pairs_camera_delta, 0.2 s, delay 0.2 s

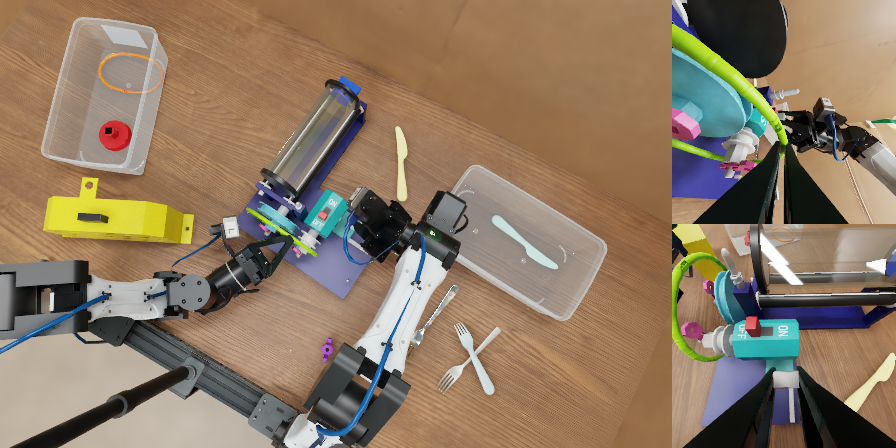R 41 -13 853, -60 -31 74, 57 -81 13, 22. L -91 32 812, 82 -55 17, 20 0 -98, 6. Camera 959, 0 -16 -99

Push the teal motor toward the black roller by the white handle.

R: position x=-14 y=-10 z=+2 rotation rx=-0.2 ry=-1.0 rz=-0.2 grip=-22 | L: position x=+2 y=+2 z=+13 rotation rx=+0.0 ry=-1.8 rz=+0.8 grip=-6
